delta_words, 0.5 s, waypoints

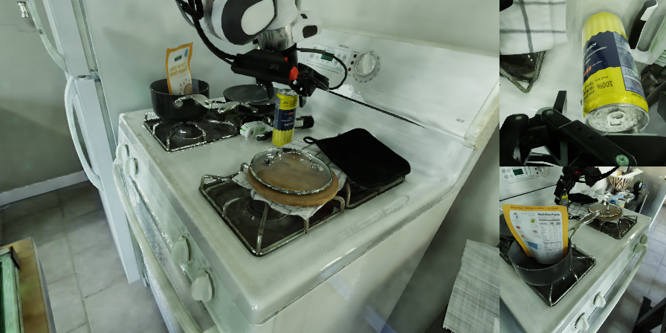R 108 231 691, 27 89 37, -81 0 58, 88. Camera 353, 3 53 85, 100 -5 0

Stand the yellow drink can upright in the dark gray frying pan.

R left 1 tipaway 1
